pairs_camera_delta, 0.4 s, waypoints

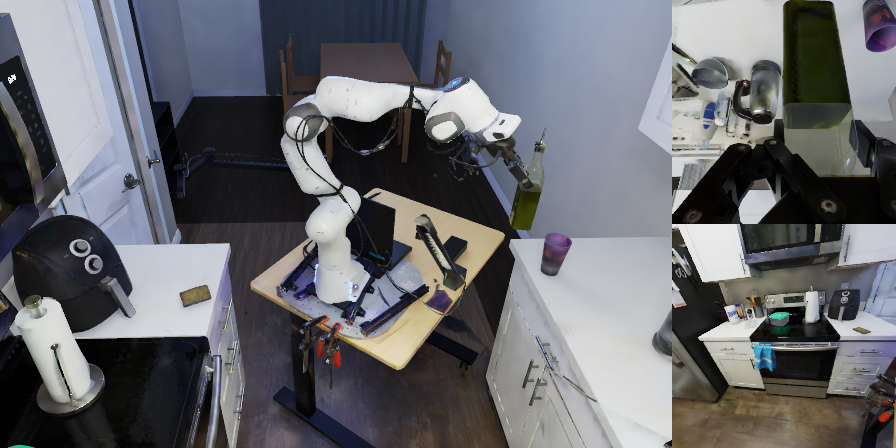R 528 -123 1390, 65 69 33, 15 -54 83, 59. Camera 1160, 0 -83 -56

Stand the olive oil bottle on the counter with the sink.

position x=+120 y=+71 z=+89 rotation rx=+0.7 ry=+0.3 rz=-1.5 grip=-40
